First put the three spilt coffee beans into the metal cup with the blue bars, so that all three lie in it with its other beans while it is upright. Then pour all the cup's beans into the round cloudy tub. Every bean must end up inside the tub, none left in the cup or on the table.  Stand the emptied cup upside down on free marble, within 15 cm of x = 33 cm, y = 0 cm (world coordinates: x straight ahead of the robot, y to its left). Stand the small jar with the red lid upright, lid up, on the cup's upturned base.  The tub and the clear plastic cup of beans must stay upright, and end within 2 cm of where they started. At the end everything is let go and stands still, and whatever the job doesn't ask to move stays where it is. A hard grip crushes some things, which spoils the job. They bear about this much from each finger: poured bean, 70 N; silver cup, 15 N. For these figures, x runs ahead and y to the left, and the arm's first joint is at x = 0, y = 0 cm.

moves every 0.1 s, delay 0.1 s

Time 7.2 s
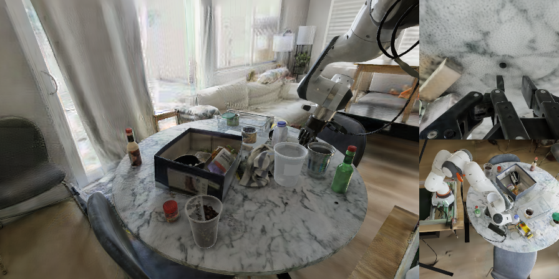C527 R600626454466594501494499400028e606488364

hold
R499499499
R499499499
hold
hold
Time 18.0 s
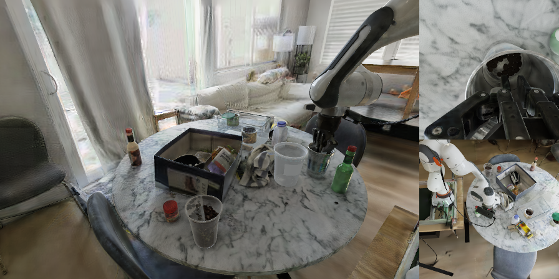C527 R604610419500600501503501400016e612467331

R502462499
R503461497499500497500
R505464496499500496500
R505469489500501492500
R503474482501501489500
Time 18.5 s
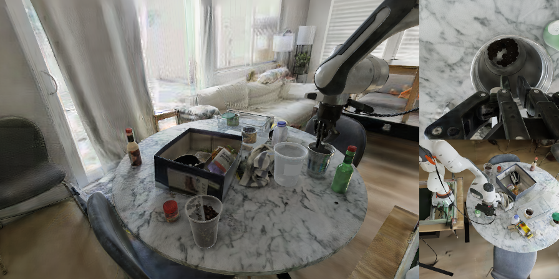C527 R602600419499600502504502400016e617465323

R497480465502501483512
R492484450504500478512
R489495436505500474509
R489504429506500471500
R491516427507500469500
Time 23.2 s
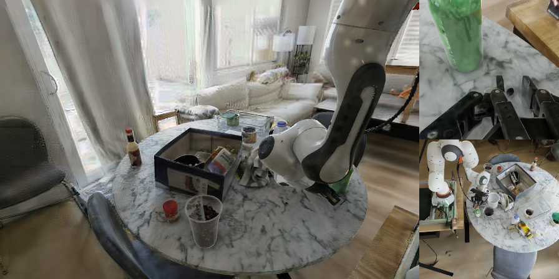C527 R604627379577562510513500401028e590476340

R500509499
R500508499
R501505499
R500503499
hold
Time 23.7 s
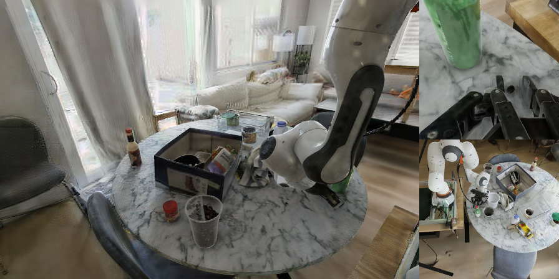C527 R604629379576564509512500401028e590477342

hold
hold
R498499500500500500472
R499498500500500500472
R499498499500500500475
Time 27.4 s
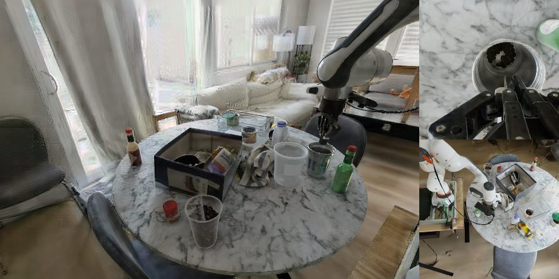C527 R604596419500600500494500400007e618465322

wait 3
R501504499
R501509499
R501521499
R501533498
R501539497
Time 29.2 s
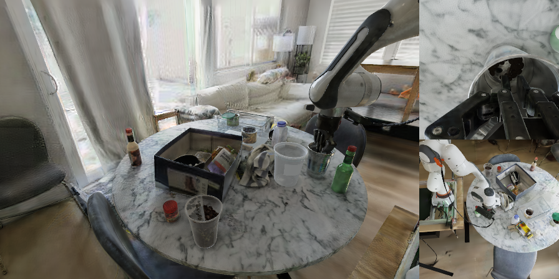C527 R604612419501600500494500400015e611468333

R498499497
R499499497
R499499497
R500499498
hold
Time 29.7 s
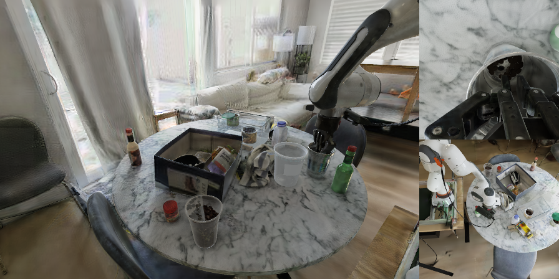C527 R604612419500600500494500400015e611468333

hold
hold
hold
hold
hold
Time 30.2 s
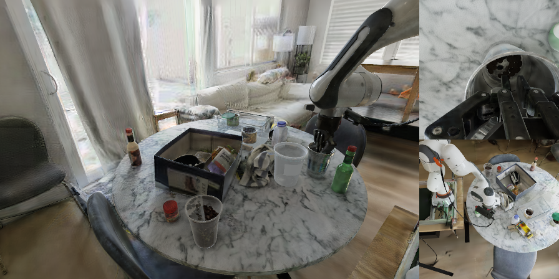C527 R604611419500600500494500400015e612468332

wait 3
R500494500
R500486500
R500472500
R501460499
R502459495
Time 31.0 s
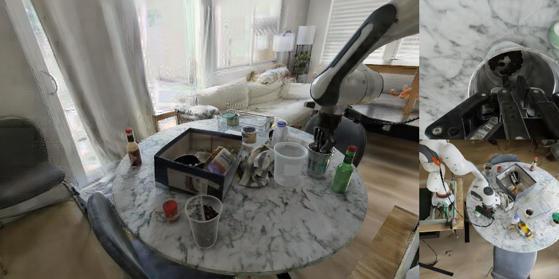C527 R603608419499600501494501400015e613467330

R502462493499501497500
R499469483499502495500
R495476473499503493500
R485483453499504491512
R478488436500505489512
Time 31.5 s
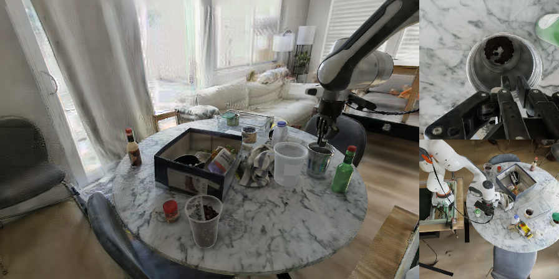C527 R601597416501600502493502400016e619464319

R469495423500506488510
R463500416501507487500
R455509422502506487500
R448516431503505487500
R441527447502505486500
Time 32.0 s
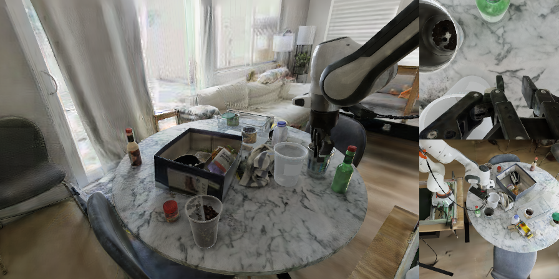C527 R585597390513599501487503401028e621463305

R436537462500505486500
R438548480498505486500
R440558495495506486500
R452561508493506488500
R463561515492506490500
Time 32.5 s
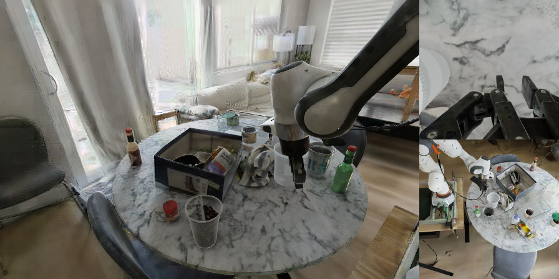C527 R564609374526597500482505402028e610464313

R479551516494505492500
R489540514496503493500
R495525512499502495500
R498513511500501496500
R499506511502500497500
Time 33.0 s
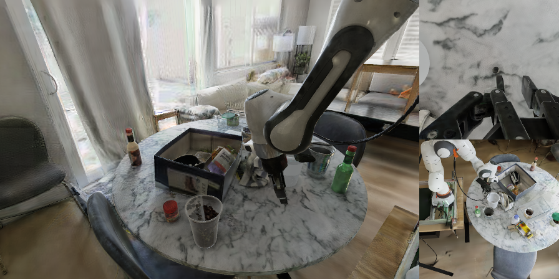C527 R557624376531595491477498403028e595471331

R500503510502500497500
R501503508502500497500
R502503508502500497500
R501504506501500497500
R500504503
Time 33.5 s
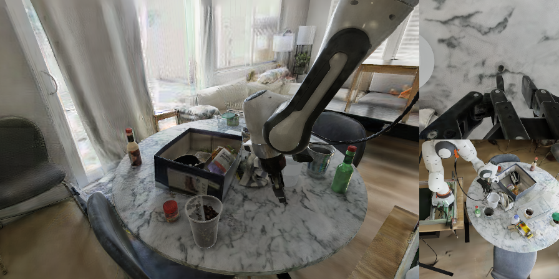C527 R557624378532594492477499403028e594471332

R500503501
hold
hold
R501498499
R501497499
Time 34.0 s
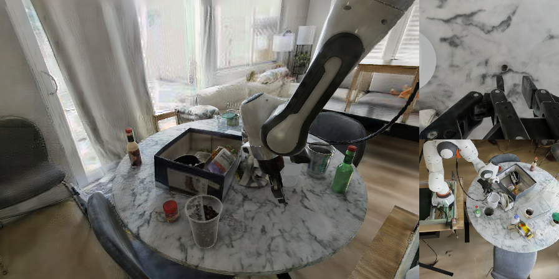C527 R557625379534594492477500403028e593472334

R501498499
R501498499
R501498499
R501498499
R501498499
R501498499
R501498499
R501498499
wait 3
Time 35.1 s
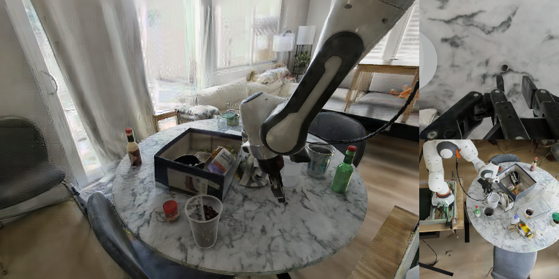C527 R557625379534594492477500403028e593472334

hold
hold
hold
hold
hold
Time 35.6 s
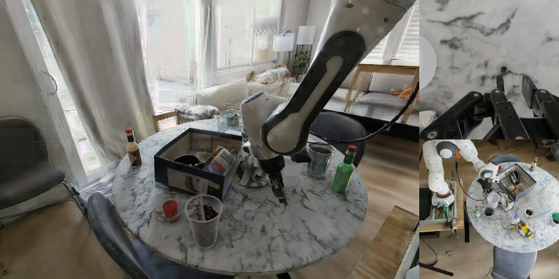C527 R557625378534594492477500403028e593472333

hold
R502502500
R505504500
R511508500
R517512501
R516514503
R514514504
R508512504
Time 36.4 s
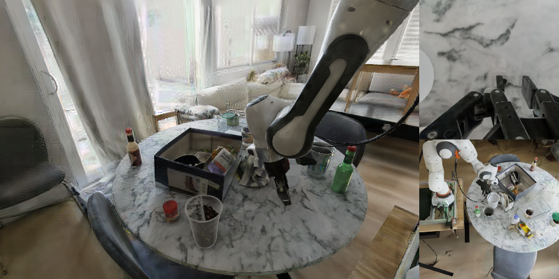C527 R562627377535593491476500403028e593472334

R504511505
R501511505
R499511505
R499512505
R499512505
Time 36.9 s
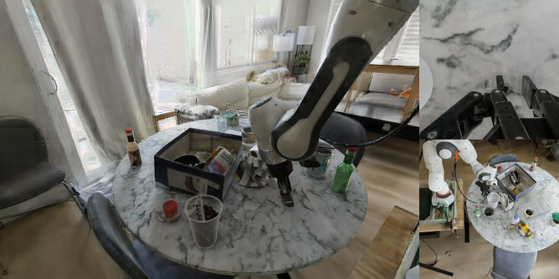C527 R563628377534593491476500403028e594472334

R499511506
R499510506
R499509506
R499509506
R499509506
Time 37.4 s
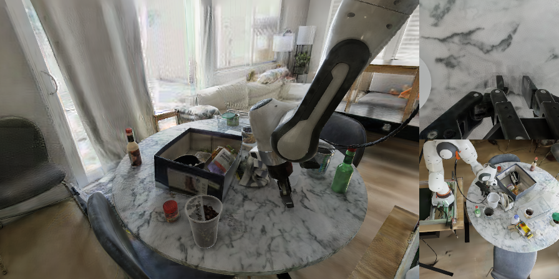C527 R563629377534594491477500403028e593473335

R499508505
R499506504
R498503503
R498502502
R498502501
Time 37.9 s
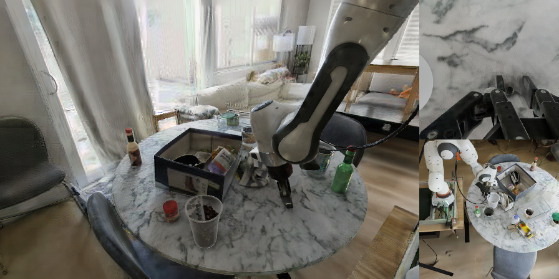C527 R563631378533594492477500403028e593473336

R499502501
R499502500
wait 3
R500501500
hold
hold
R500500500500500500472
R500500499500500500472
R500500499500500500475
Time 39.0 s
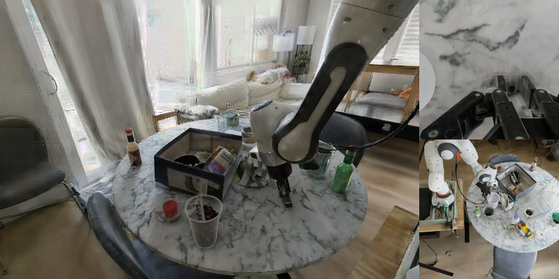C527 R563630379533594492477500403021e593473336

R500500497499500500484
R500500496499500500490
R500500496499500500490
R499495495501502500490
R499489494503504500490
R502475489509510500490
R504460485515515500490
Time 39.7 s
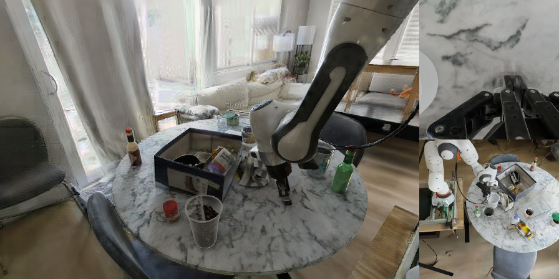C527 R563630379533594493474502403010e593473335

R514447486519521502490
R524437488520524504490
R540434499518529507490
R553435510516532508490
R562440521513534510490
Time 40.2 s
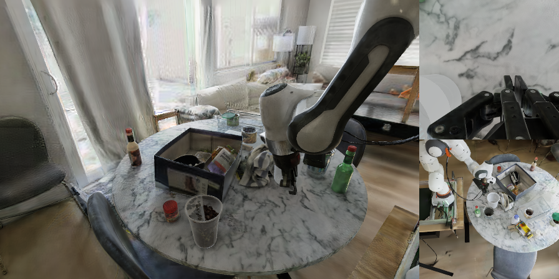C527 R567617380530595503448519417010e603467323

R565446527510535511490
R562452532507535512490
R557457534505535513490
R547464538503536514490
R540469543501536514490
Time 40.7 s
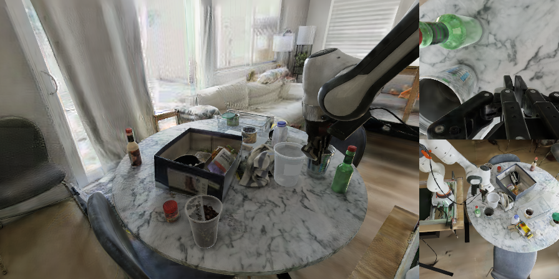C527 R590601396519598505415519450010e619463310

R530477546500535513490
R524484548499534512490
R516495541497530511490
R510504535496527509490
R504509523496520507490
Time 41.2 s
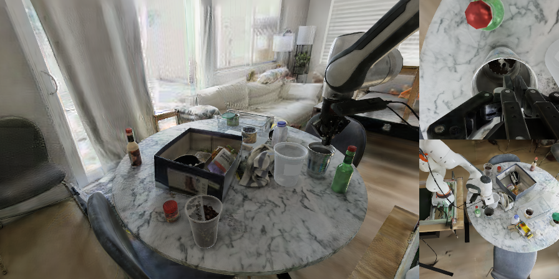C527 R604594414506600504401506490010e621464314

R499510514496515506490
R495505506497509505490
R493500502498505504490
R492496500499503503490
R492494499500502503490
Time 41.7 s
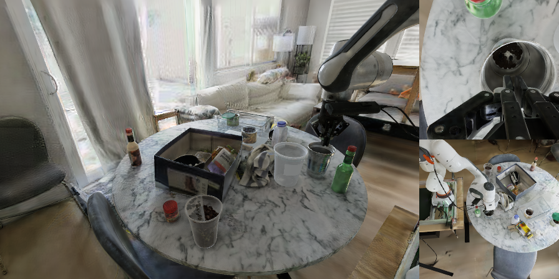C527 R606598419503600500400503505010e617465322

R492494498500501504490
R492494497500501504490
R493495497500500503490
R494495497
R495495497
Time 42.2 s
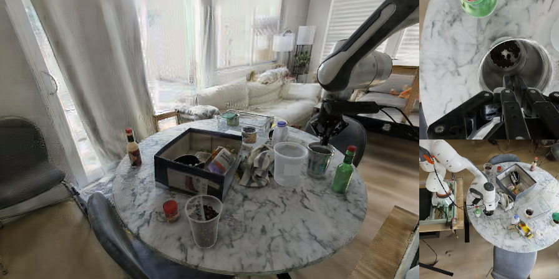C527 R605598420502600500400502507010e617465323

R496496496
R498498496
R500500495
R501501495
R501502496
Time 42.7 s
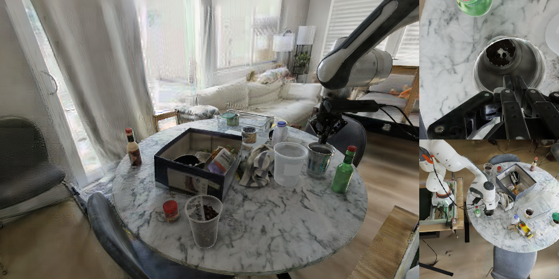C527 R604596420500600501400500506010e618465321

R501501497
hold
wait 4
R500505501
R499510501
R499522502
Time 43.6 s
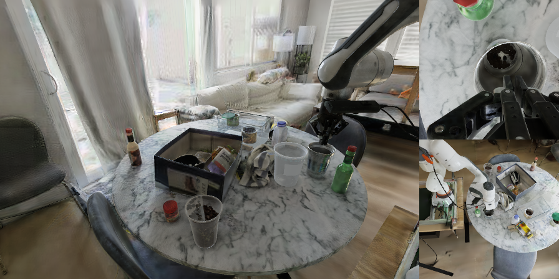C527 R604597418500600500400500506010e618465322

R499533504
R499540506
R500544507
R500537508
R500529509
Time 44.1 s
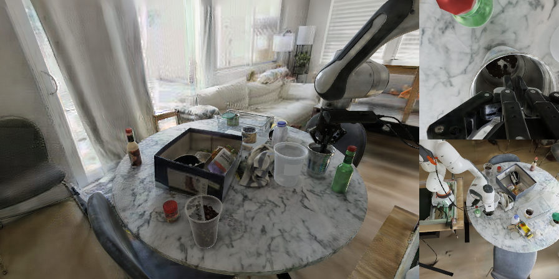C527 R603606417500600499400500506010e615466326

R500519509501500499514
R500511509501500500507
R499506509502500500507
R499504510
R499504510
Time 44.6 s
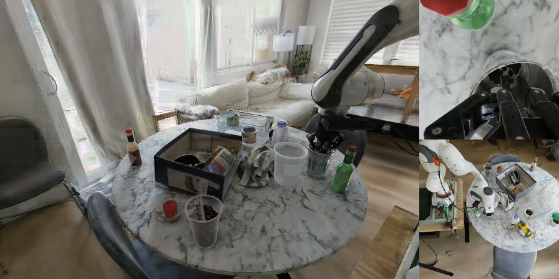C527 R604611417500600498400500506017e613467331

R500504510
R500505508
R500505506
R500504504
R499502502
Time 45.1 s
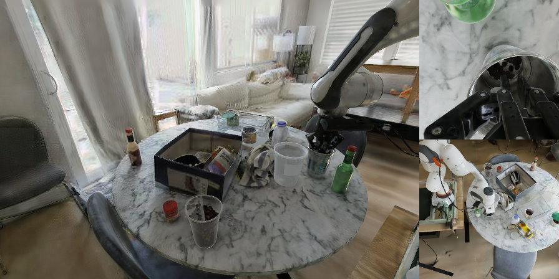C527 R604611419500600500400500506017e613468332

hold
hold
hold
hold
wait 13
R500500498
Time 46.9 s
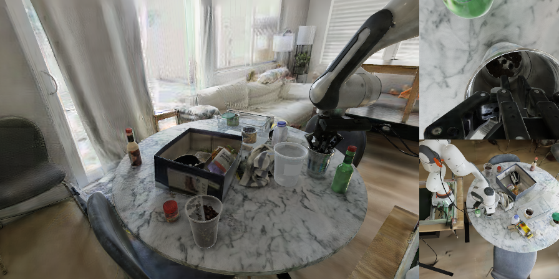C527 R603612419500600500400500506017e612468332

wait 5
R500493500
R500486500
R501473500
R501462500
R503461502499501500500
R505465503499502500500
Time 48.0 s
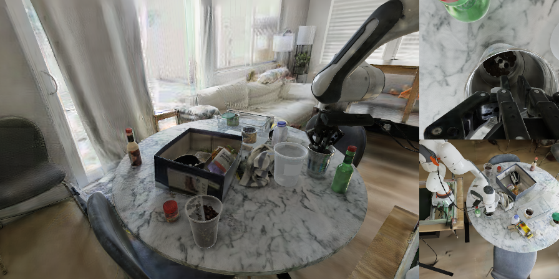C527 R602605418498600500400498506017e614466328

R508471505496506503500
R511477508493509506500
R517482514485515513540
R521486521480519519540
R527496530473522523540
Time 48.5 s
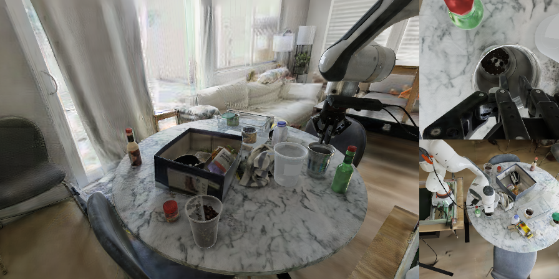C527 R604594418487599491402489518024e618466325

R531508538468523525540
R530525542463523525540
R529538544460521524540
R523553538457518522534
R519561531455515521525
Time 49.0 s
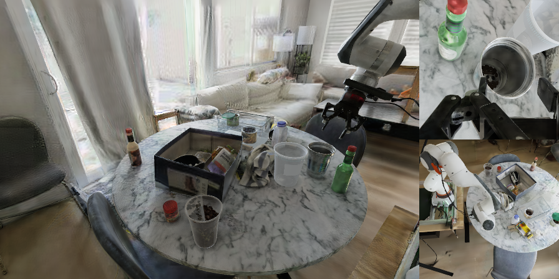C527 R613591424446577465423471556068e619477349

R511565520455512518516
R505565512456509515507
R499557505462506511500
R495549501468503508500
R494537501476501504500
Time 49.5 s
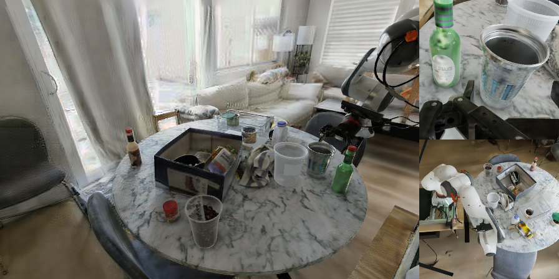C527 R615608426423536447440487579088e629508378

R494527501483499500500
R496519503489499498500
R498514504493499496500
R500511503494499496500
R501512502495499496500
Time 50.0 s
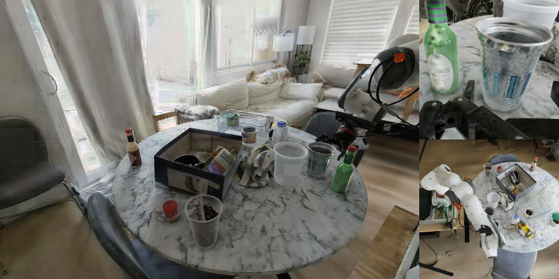C527 R613613426421524443441495580088e633522383

R501513501495499496500
R501515500495500496500
R501514499496500497500
R501511499497499498500
R501506500
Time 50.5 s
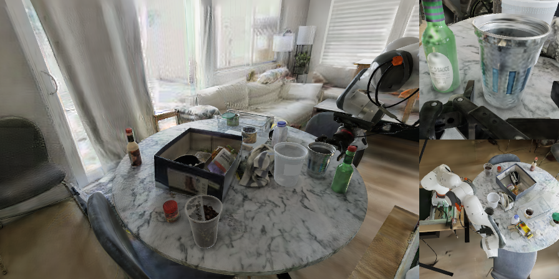C527 R613615426422524442441499580088e633524384

hold
R501498501
R501497500
R501497499
R501498498
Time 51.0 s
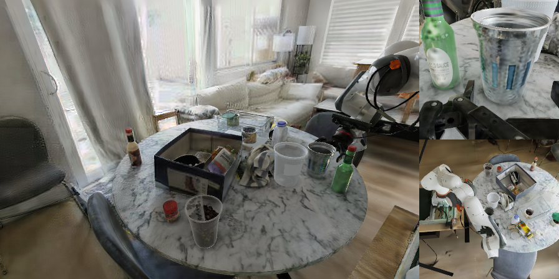C527 R613617426422524442440501580088e633526384

R500499498
R500499498
R499499498
R499499498
R499499498
R499499498
R499499498
R499499498
R499499498
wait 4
